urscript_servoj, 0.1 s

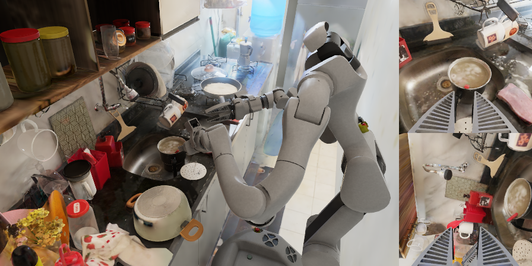R joints -82 25 36 -142 97 -78 -18, 409 -107 224, 82 55 -16, -3 -24 -97, 43. L joints 44 56 28 -139 -76 48 32, 479 25 119, 61 -47 -63, -57 -82 5, 29. Camera 15 1003 934, 30 -77 -56, -93 -37 0
servoj([-1.4264, 0.4376, 0.6218, -2.4761, 1.6942, -1.3687, -0.3106]) # right
rq_move(164) # right
servoj([0.7610, 0.9765, 0.4933, -2.4294, -1.3298, 0.8320, 0.5607]) # left
rq_move(193) # left

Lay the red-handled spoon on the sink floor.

servoj([-1.5854, 0.2854, 0.5846, -2.3888, 2.0706, -1.2311, -0.4761]) # right
rq_move(160) # right
servoj([0.6651, 0.8937, 0.6077, -2.3506, -1.2129, 0.8832, 0.5078]) # left
rq_move(190) # left
